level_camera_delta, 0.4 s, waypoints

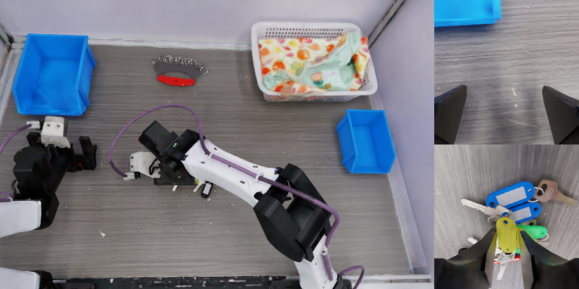R -23 824 287, -14 98 17, -6 -18 98, 27. L -317 810 355, 7 39 92, 100 -3 -7, 89. Camera 849, 7 91 41, 100 -7 0

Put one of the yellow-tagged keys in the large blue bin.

R507508499500502497488 L500500500
